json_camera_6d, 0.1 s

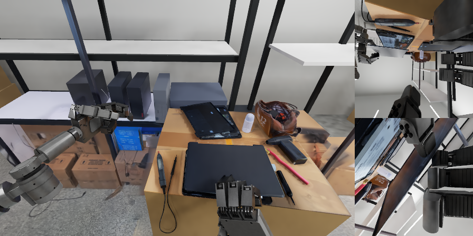R 159 191 498, 11 -57 81, 4 82 57, 0, tips -61 -83 121, -59 -91 115, -31 -90 88, -6 -90 64. L -200 -6 606, 97 -2 -23, 23 -7 97, 53, tips -57 80 130, -65 137 125, -45 167 130, -11 105 33. Base. Camera 548, 0 -81 -58
{"right": {"position": [0.159, 0.191, 0.498], "rotation": [0.994, 0.027, -0.109, 0.040, 0.819, 0.572], "gripper": 0.000, "thumb": [-0.061, -0.083, 0.121], "index": [-0.059, -0.091, 0.115], "middle": [-0.031, -0.090, 0.088], "ring": [-0.006, -0.090, 0.064]}, "left": {"position": [-0.200, -0.006, 0.606], "rotation": [0.036, 0.997, 0.063, 0.232, -0.069, 0.970], "gripper": 0.053, "thumb": [-0.057, 0.080, 0.130], "index": [-0.065, 0.137, 0.125], "middle": [-0.045, 0.167, 0.130], "ring": [-0.011, 0.105, 0.033]}, "base": [0.000, 0.000, 0.000]}

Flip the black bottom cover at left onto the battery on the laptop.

{"right": {"position": [0.159, 0.192, 0.499], "rotation": [0.994, 0.028, -0.109, 0.040, 0.820, 0.572], "gripper": 0.000, "thumb": [-0.061, -0.083, 0.121], "index": [-0.059, -0.091, 0.115], "middle": [-0.031, -0.090, 0.088], "ring": [-0.006, -0.090, 0.064]}, "left": {"position": [-0.200, -0.006, 0.607], "rotation": [0.036, 0.997, 0.063, 0.233, -0.070, 0.970], "gripper": 0.056, "thumb": [-0.057, 0.080, 0.130], "index": [-0.065, 0.137, 0.125], "middle": [-0.045, 0.167, 0.130], "ring": [-0.011, 0.105, 0.033]}, "base": [0.000, 0.000, 0.000]}
